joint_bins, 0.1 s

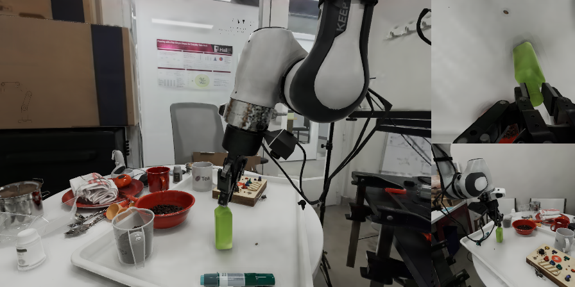R joints 19 27 -10 -146 -11 187 20, 488 77 122, 24 -1 -97, 0 100 -1, 19. Camera 335 482 322, 40 -90 -18, -92 -40 1

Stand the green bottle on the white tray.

131 128 126 128 129 128 128 1
